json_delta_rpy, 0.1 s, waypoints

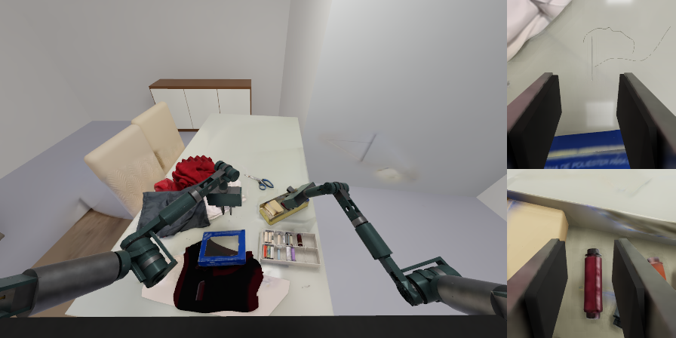R 680 -176 76, 47 40 -79, 66 -75 1, 24. L 601 122 75, -1 0 -100, -4 -100 0, 30. Base. Camera 104 0 780, 76 -1 -66, 0 -100 0

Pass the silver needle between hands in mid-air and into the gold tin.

{"right": {"position": {"x": -0.2, "y": 0.1, "z": -0.2}, "rotation": {"roll": 0.2, "pitch": 0.1, "yaw": -0.2}, "grip": 0.28}, "left": {"position": {"x": -0.4, "y": 0.9, "z": -1.3}, "rotation": {"roll": 0.2, "pitch": 0.0, "yaw": 0.2}, "grip": 0.17}, "base": {"forward": -0.1, "left": 0.1, "turn_left": 0.0}}
